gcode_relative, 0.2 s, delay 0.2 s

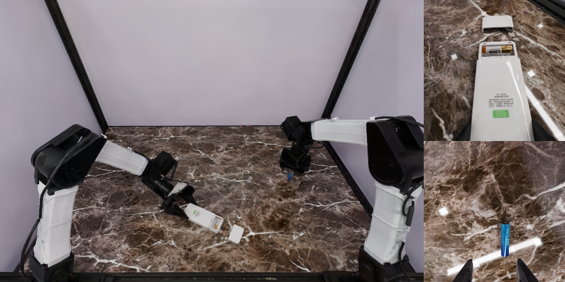R 385 -298 51, 20 -3 -98, -41 -91 -6, 40. L 231 83 19, -37 -75 -55, -90 44 0, 54. Camera -173 2 678, 76 1 -65, 0 -100 0

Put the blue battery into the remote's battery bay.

T1 G91 G1 X-2.7 Y-2.4 Z-11.6 A-0.7 B1.6 C-0.1 S40.4
T2 G91 G1 X0.0 Y0.0 Z0.0 A0.0 B0.0 C0.0 S42.0
